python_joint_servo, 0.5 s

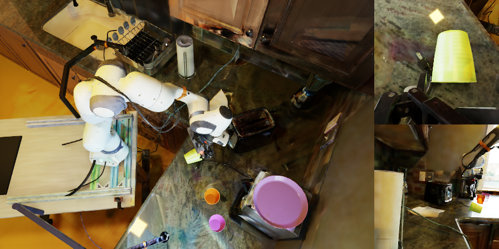R joints -5 10 -1 -124 -9 116 -19, 464 -77 100, -33 -11 -94, -31 95 0, 87. Camera 388 -532 1287, 2 46 -89, 100 -6 -1
arm.servo_j([-0.088, 0.167, -0.013, -2.168, -0.152, 2.031, -0.333])
arm.gripper.move(0.087)

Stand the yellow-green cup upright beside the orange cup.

arm.servo_j([-0.090, 0.226, -0.032, -2.254, -0.163, 2.175, -0.330])
arm.gripper.move(0.088)
